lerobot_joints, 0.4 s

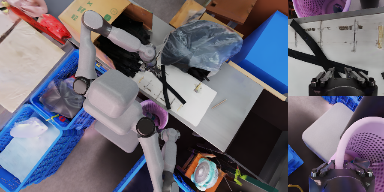R joints -154 41 67 137 -40 31 -50, 4 -256 -92, -14 37 -92, 76 64 14, 14. L joints 130 65 -90 -109 -6 -14 41, 365 -74 50, -3 -37 -93, 2 93 -37, 26. Camera -9 -201 1372, 14 10 -98, 56 -83 0
{"right_j1.pos": -153.8, "right_j2.pos": 40.7, "right_j3.pos": 66.9, "right_j4.pos": 136.9, "right_j5.pos": -40.1, "right_j6.pos": 30.9, "right_j7.pos": -50.3, "right_grip.pos": 16, "left_j1.pos": 130.3, "left_j2.pos": 65.1, "left_j3.pos": -90.0, "left_j4.pos": -109.1, "left_j5.pos": -6.0, "left_j6.pos": -14.2, "left_j7.pos": 41.1, "left_grip.pos": 30}

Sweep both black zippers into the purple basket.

{"right_j1.pos": -154.6, "right_j2.pos": 41.3, "right_j3.pos": 69.1, "right_j4.pos": 135.5, "right_j5.pos": -39.2, "right_j6.pos": 33.1, "right_j7.pos": -49.9, "right_grip.pos": 0, "left_j1.pos": 132.1, "left_j2.pos": 71.3, "left_j3.pos": -91.3, "left_j4.pos": -107.5, "left_j5.pos": -2.3, "left_j6.pos": -10.1, "left_j7.pos": 34.1, "left_grip.pos": 31}
